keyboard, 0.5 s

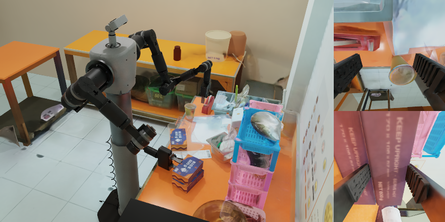R 73 1276 1295, 82 1 -57, 1 -100 0, 53. L 278 1202 1916, -4 100 -2, -35 -3 -94, 80. Camera 1359, 0 56 83, 100 0 0

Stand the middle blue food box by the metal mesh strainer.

R> a2 r41 s15 i4 e1 j6 x3
